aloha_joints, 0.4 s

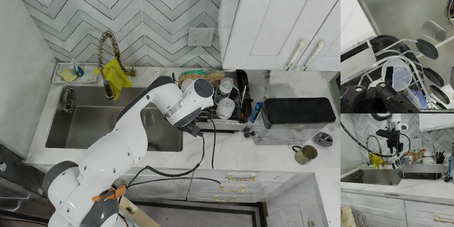R joints -16 -11 12 -120 22 113 -22, 528 45 218, 10 30 -95, -17 94 28, 65. Camera 54 -250 1178, 41 30 -86, 60 -80 0
[-0.281, -0.194, 0.215, -2.096, 0.389, 1.978, -0.377, 0.73]

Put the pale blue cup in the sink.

[-0.309, 0.119, 0.161, -1.854, 0.493, 1.905, -0.781, 0.74]
